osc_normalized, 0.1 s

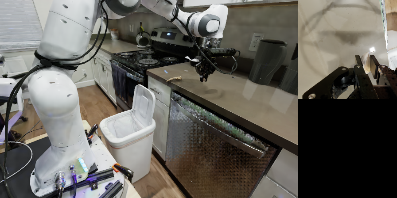R 691 -88 73, -1 1 -100, -92 40 1, 20. Camera -27 -494 367, 55 68 -48, 78 -63 0

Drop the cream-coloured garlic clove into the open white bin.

[0.004, -0.002, 0.002, 0.000, 0.000, 0.000, 1.00]
